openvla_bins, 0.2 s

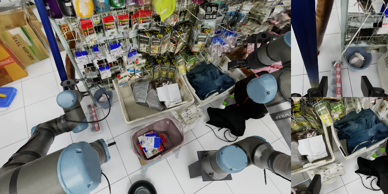R 440 -138 756, -3 8 100, 100 -4 3, 88. L -402 -13 972, -21 -9 97, 95 -27 18, 53. Camera 1367, 1 -51 -86

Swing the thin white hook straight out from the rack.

128 128 128 128 128 128 255 123 126 134 129 128 127 69
